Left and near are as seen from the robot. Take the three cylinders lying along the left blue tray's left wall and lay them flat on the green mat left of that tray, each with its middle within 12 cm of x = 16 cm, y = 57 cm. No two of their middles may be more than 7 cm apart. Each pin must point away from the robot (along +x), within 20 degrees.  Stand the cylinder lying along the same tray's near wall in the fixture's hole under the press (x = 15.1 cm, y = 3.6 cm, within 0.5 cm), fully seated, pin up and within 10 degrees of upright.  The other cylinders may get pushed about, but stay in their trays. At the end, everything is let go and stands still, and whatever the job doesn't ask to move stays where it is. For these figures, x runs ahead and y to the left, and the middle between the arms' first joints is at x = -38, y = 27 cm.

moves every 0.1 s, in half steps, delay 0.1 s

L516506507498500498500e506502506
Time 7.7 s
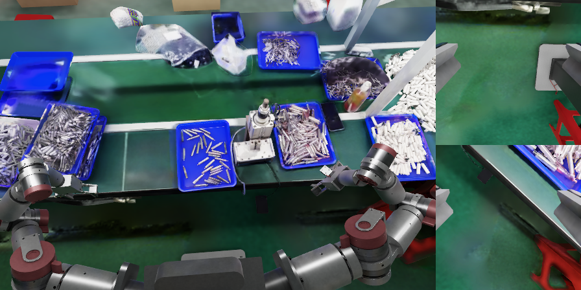C566 R604787337495595530572482567082e655745302 L373788320501600502600499508082e337742291

L553522522495498492500e525508522
L605540543493496485500e551514540
L652556562493494483500e578516557
L683568575493494485500e602514567
L701578580497494490500e622508568
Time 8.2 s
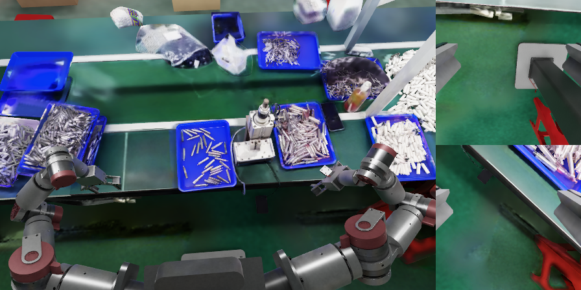C566 R604787337495595530572482567082e654745302 L398798331512599497599489513082e349744299

L705580582504496494500e636502563
L697576584514500499500e643494552
L681566582522502503500e642486538
L657552579528504506500e633480525
L629534571528506506500e613480512
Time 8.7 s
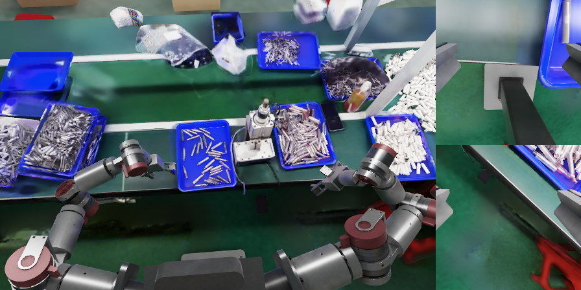C566 R604787337495595530572482567082e654745302 L447817353514599508598485514082e381743312

L596516557524508506500e588482504
L558506534516506503500e552488500
L521502513506502500500e518496499
hold
L494502500
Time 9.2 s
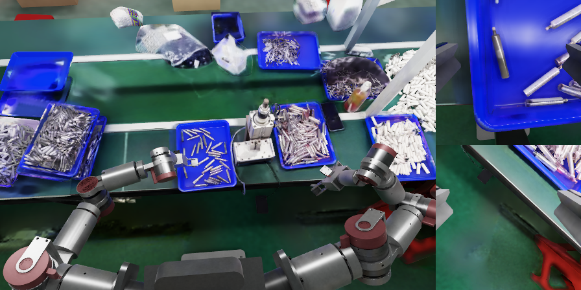C566 R604787337495595530572482567082e654745302 L465820362513597522599485508082e398740314

L494502500
L494504500
L496502500
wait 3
L502504502500500500460
L504508504500500500460
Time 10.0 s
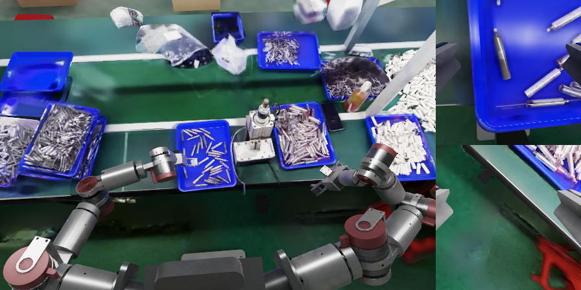C566 R604787337495595530572482567082e654745302 L465820363512597522599486508072e398740314

L506512504500500500460
L506514504500500500469
L506518504500500500483
L506522504500500500493
L506524502
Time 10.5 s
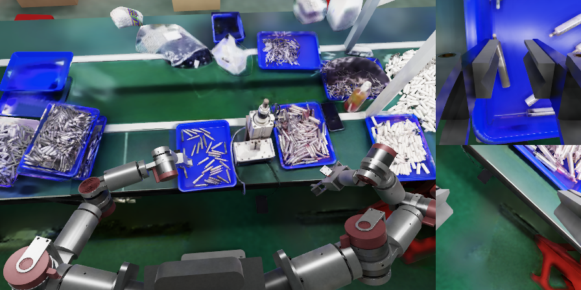C566 R604787337495595530572482567082e654745302 L465824364512597522599486509022e400740313

L504524502
L502524502
L498526500
L498520498
L500512496
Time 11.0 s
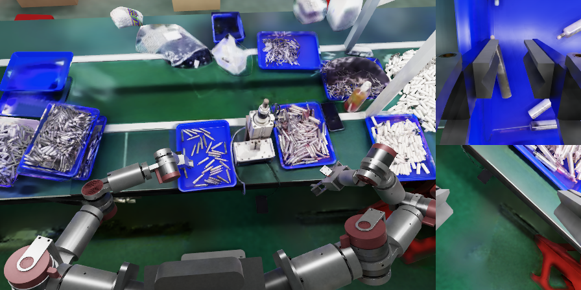C566 R604787337495595530572482567082e654745302 L466829365512597522599486509022e402742312

L509506493
L517504489
L521502487
L523502486
L517502487
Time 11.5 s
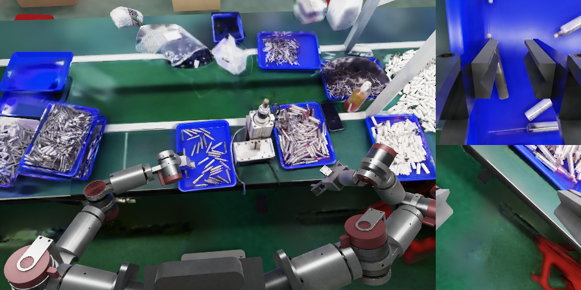C566 R604787337495595530572482567082e654745302 L468830365511597523599487508023e403743311

L500500500500500500500
L500500500500500500500
L494502502
L494500502
L496490500
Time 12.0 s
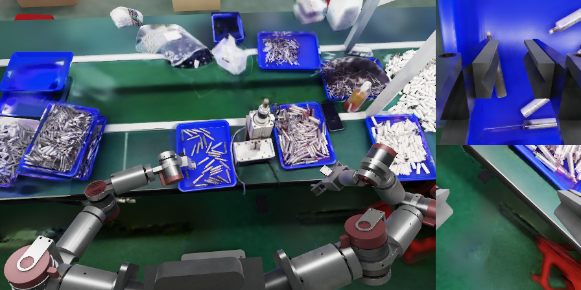C566 R604787337495595530572482567082e654745302 L468830364512597523599486508022e404742311

L500480500
L500478500
L502476500
L502484500
L500494502
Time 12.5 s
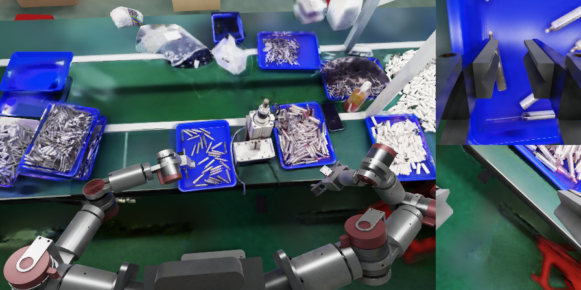C566 R604787337495595530572482567082e654745302 L468826364512597522599486508022e403741312

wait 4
L500508500
L500518500
L500522500
L500522500
L500516500
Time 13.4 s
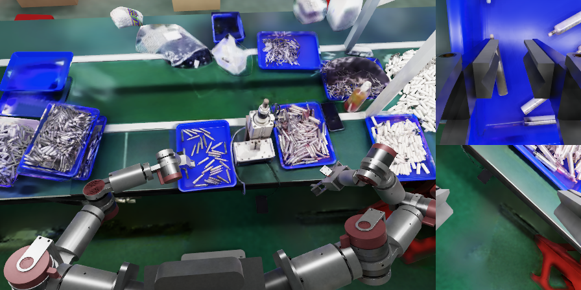C566 R604787337495595530572482567082e654745302 L468828364512597523599486509022e403742312

L500512498
L509506493
L517502489
L515500491
L515500491
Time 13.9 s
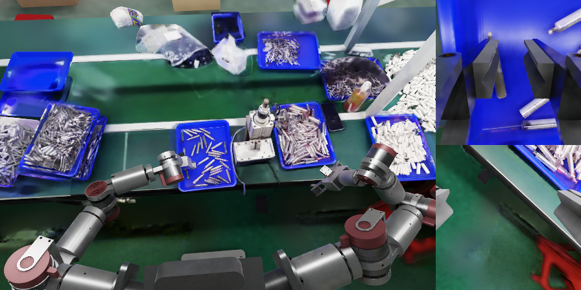C566 R604787337495595530572482567082e654745302 L469830364512597523599486508022e405743311

L515502489
L517500489
L511502491e506488504
L502496494e497486508
L496490498
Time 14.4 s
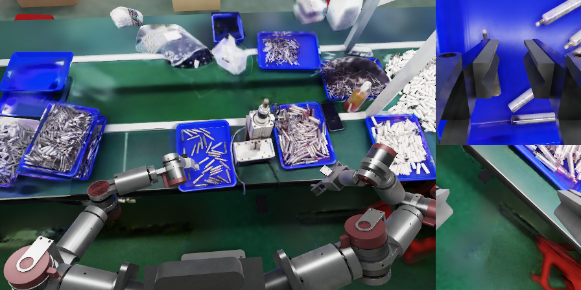C566 R604787337495595530572482567082e654745302 L472830362512597523599486508022e407741311

L488486499498500506500
L482482501497498512500
L482478499499498514500
L482480497499502514500
L490488499499502508500
